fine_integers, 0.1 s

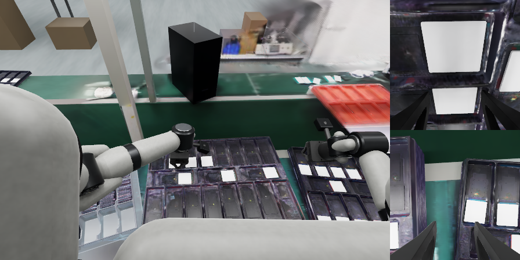R 491 -373 90, 52 1 -85, 1 -100 -1, 41. L 496 115 18, -1 10 -100, -100 -8 0, 55. Base. Camera 62 56 656, 69 -1 -73, 1 -100 2
49104,-37305,9049,-30127,-120,-8470,4097,49648,11472,1796,-22552,20875,1129,5523,0,0,0

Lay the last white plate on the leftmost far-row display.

49102,-37304,9039,-30145,-124,-8470,4190,49648,11472,1796,-22552,20875,1129,6163,0,0,-3
